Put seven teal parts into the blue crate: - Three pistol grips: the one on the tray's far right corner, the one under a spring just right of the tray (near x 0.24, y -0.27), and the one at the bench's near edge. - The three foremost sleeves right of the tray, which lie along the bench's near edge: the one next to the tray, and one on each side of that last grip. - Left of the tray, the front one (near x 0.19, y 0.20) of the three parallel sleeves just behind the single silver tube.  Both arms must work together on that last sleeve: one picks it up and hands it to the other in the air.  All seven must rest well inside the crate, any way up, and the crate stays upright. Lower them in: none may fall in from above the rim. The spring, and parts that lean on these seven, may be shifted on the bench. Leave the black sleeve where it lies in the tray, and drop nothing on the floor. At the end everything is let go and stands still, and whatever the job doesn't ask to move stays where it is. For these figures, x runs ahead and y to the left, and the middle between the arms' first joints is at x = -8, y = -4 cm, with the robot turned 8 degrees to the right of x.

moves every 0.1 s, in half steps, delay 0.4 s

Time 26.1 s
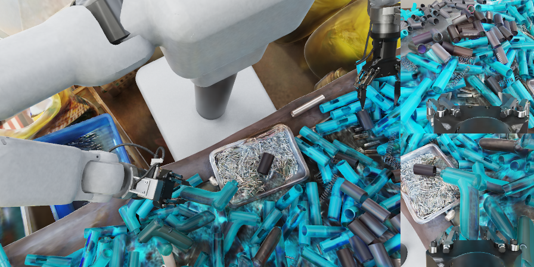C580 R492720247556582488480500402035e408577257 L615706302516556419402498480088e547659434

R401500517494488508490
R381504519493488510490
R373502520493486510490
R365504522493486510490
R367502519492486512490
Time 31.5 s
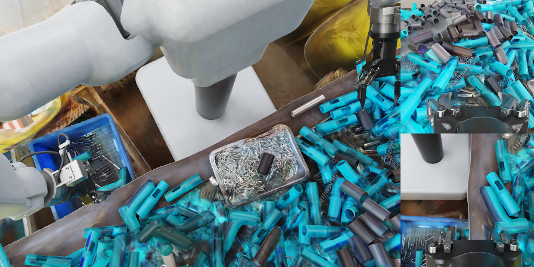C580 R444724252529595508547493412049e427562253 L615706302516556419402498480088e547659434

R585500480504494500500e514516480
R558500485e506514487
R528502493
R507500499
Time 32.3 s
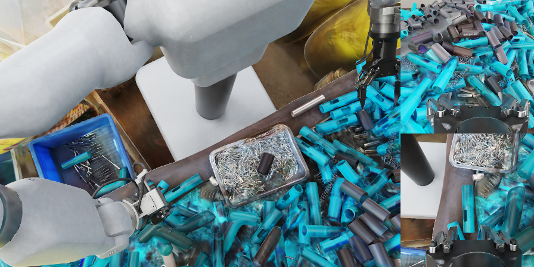C580 R477723244527595516552499415042e435565246 L615706302516556419402498480088e547659434

R514528507
R521542512
R523550511
R521552512
R516552512
R513544510
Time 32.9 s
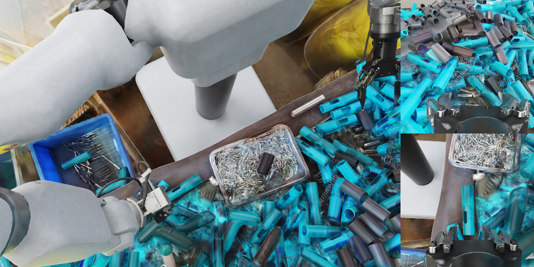C580 R480730246527595516552499415042e437571241 L615706302516556419402498480088e547659434

R510536507
R505520503500498500460e493524492
R502506501502500501460e487510498
R502500501500500500471
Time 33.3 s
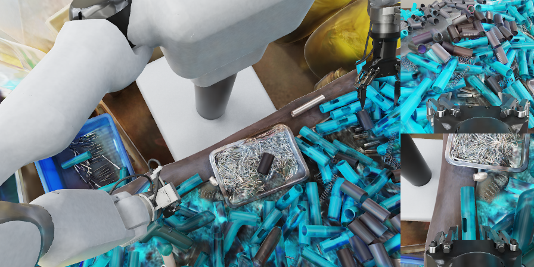C580 R483739248527595516552500415042e438579236 L615706302516556419402498480088e547659434

R500500500500500500473
R501500503500500500473
R501500503500500500473
R502488501
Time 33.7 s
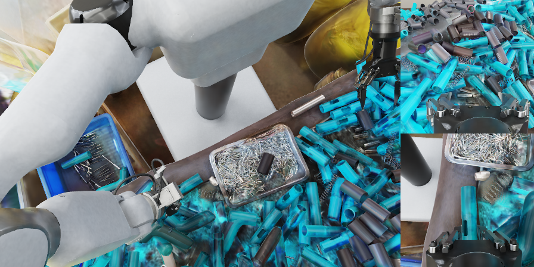C580 R484741247526595516552500415027e438582235 L615706302516556419402498480088e547659434

R500476500
R500468500
R501466503
R497452507
R492440512
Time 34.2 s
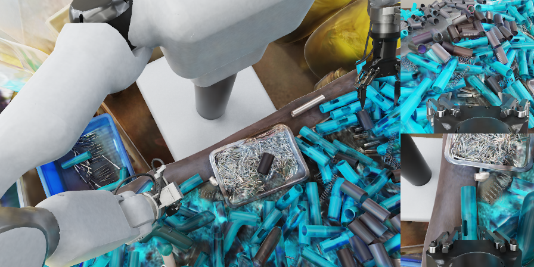C580 R484738247526595516552500415027e437579236 L615706302516556419402498480088e547659434

R495444511e476452542
R498452510e478462538
R497474505
R498492504
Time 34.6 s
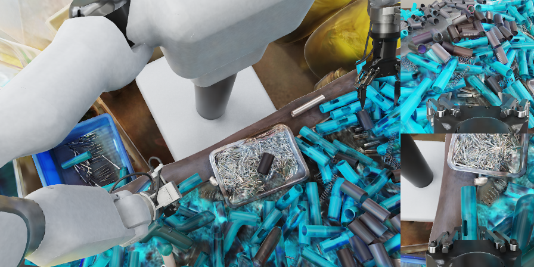C580 R483729248526595516552500415027e435573241 L615706302516556419402498480088e547659434

hold
hold
hold
hold
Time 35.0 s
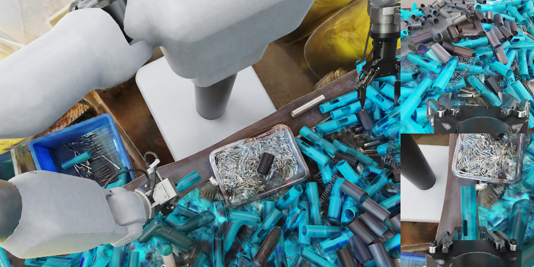C580 R482724250526595516552500415027e432567246 L615706302516556419402498480088e547659434

R481500507
R462500515500502500490
R432500527
R410500537500506500490
R391502543502508501490
R385502547502508501490e465486537
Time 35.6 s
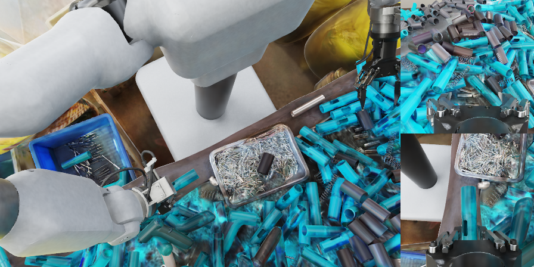C580 R478724251526595516552500415027e430565248 L615706302516556419402498480088e547659434

R381512545500508500490e463500527
R385520547500508500490
R384538544501508503490
R389552543502508501490
